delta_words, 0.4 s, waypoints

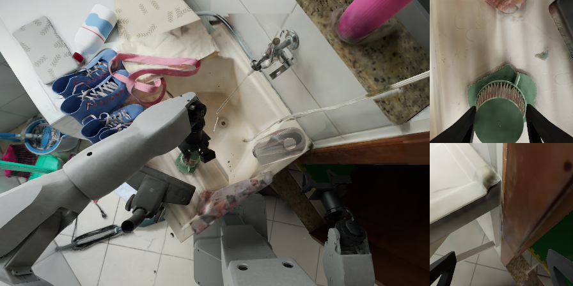R 402 660 -38, 0 62 78, 100 -2 1, 89. L -53 673 25, -5 78 -62, -82 -39 -42, 49. Camera 933, 4 99 11, 100 -4 0

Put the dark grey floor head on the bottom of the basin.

L up 4 away 1 tipaway 0 open 20
